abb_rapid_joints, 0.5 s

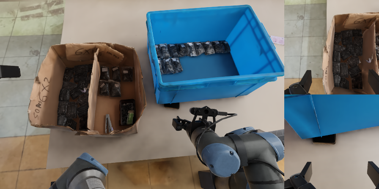R joints 1 -51 -146 -79 57 101, 273 -165 156, 55 -9 -83, -16 -99 0, 87. L joints -46 -53 -111 -83 71 40, 372 407 433, 49 1 -87, -1 -100 -2, 88. Camera 118 73 836, 38 -7 -92, -9 -99 4
T_ROB_R: MoveAbsJ [1.2,-51.1,-146.4,-79.4,56.8,101.5], vmax, fine, tool0;
T_ROB_R: g_MoveTo 87.3;
T_ROB_L: MoveAbsJ [-46.0,-52.8,-111.0,-83.5,70.8,40.4], vmax, fine, tool0;
T_ROB_L: g_MoveTo 87.6;

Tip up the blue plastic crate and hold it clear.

T_ROB_R: MoveAbsJ [1.3,-51.1,-146.5,-79.4,56.8,101.6], vmax, fine, tool0;
T_ROB_L: MoveAbsJ [-53.5,-58.0,-109.2,-79.8,69.6,40.7], vmax, fine, tool0;
